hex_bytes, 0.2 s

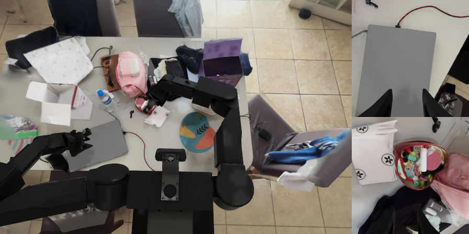R -112 1012 443, -24 95 18, -80 -30 52, 26. L -410 961 199, 38 90 20, 48 -1 -88, 33. Camera 1172, 0 95 32, 100 0 0

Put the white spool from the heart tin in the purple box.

86C8968F77DD82A777BDF800800800800800800A89
